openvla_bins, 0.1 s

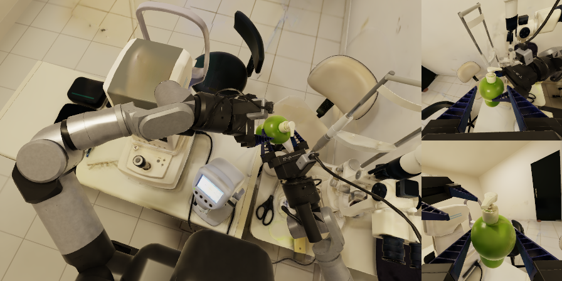R 197 -37 732, -30 -95 13, 92 -25 31, 84. L 163 -42 660, 89 11 44, -4 99 -15, 71. Camera 1028, 0 -37 -93

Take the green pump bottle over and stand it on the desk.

128 128 128 128 128 128 108 147 129 138 128 128 128 175
